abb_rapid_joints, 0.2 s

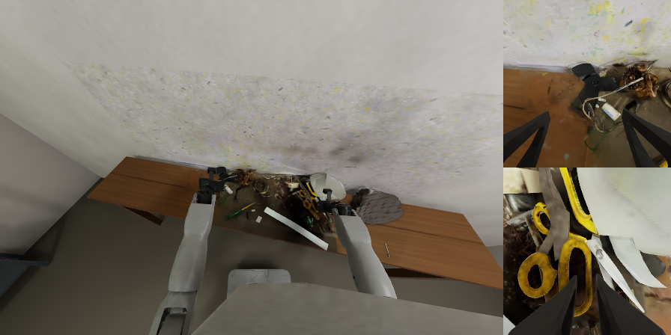R joints 9 -16 -6 86 -10 -47 14, 509 -369 86, 53 9 -84, 2 -99 -10, 23. L joints -6 9 -1 -98 1 40 1, 600 281 231, 80 5 -60, -4 -99 -13, 89. Torso joints -100. Base. Camera 159 60 944, 60 0 -80, 0 -100 0
T_ROB_R: MoveAbsJ [8.9,-15.5,-6.2,85.5,-10.3,-46.6,13.7], vmax, fine, tool0;
T_ROB_R: g_MoveTo 23.3;
T_ROB_L: MoveAbsJ [-5.6,9.3,-0.6,-98.5,0.8,40.1,1.0], vmax, fine, tool0;
T_ROB_L: g_MoveTo 88.9;
Set_torso [-100.0];
Set_base [0.0,0.0,0.0];

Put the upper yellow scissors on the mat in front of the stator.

T_ROB_R: MoveAbsJ [8.9,-15.5,-6.0,84.0,-10.1,-45.4,13.6], vmax, fine, tool0;
T_ROB_R: g_MoveTo 24.1;
Set_base [-0.1,-0.1,0.0];
